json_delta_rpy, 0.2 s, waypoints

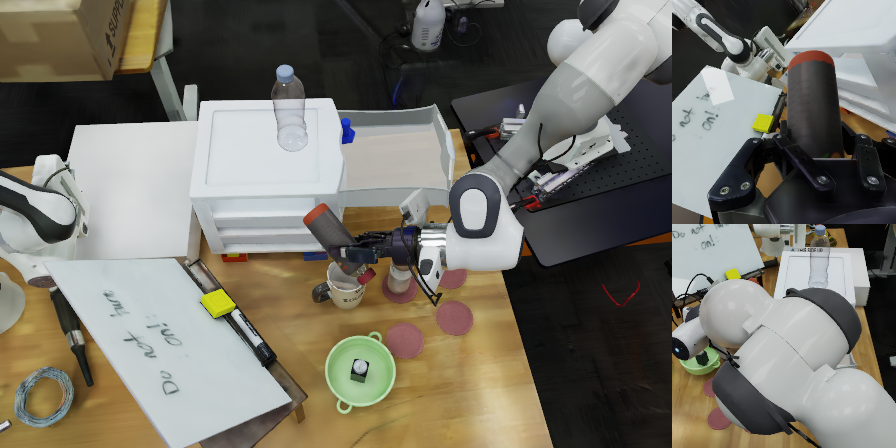R 717 232 298, 84 -46 -29, -53 -54 -65, 58. Camera 888 728 1255, -16 -49 -86, -95 32 0

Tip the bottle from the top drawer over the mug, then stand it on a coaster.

{"arm": {"position": {"x": -34.8, "y": 39.4, "z": -13.0}, "rotation": {"roll": 21.3, "pitch": -5.5, "yaw": -4.0}, "grip": 0.22}}
